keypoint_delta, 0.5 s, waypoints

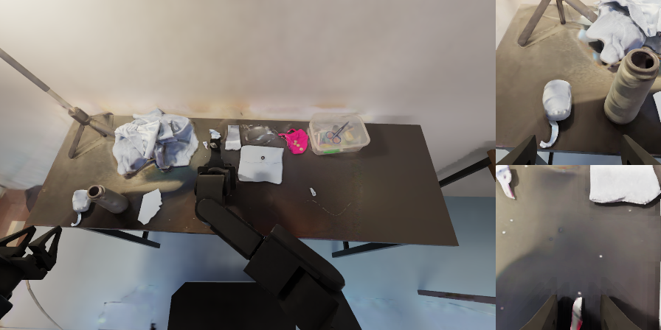R -93 645 286, 0 80 60, 100 0 0, 28. L -453 510 83, 0 50 87, 100 0 0, 55. Camera 659, -1 90 43, 100 2 0

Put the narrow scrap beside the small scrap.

R501503497511501497490500498 L500500500505499501496499501
